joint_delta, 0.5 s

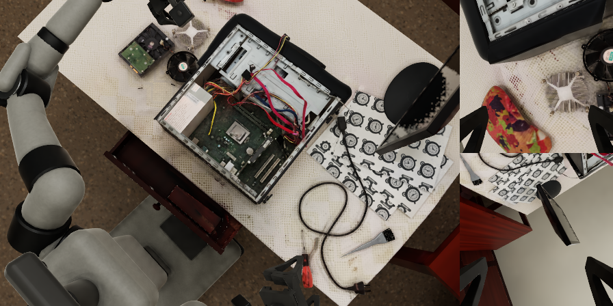R joints 49 68 126 -142 25 -41 -84, 279 -255 381, 77 3 -64, 30 87 40, 89. L joints -31 60 -7 -85 -5 -19 -81, 541 370 204, 29 -36 -89, -92 16 -37, 89. Camera 263 -69 1128, 11 11 -99, 72 -69 0

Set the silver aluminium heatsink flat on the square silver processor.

R500500500500500500500499 L380472286601434602519500
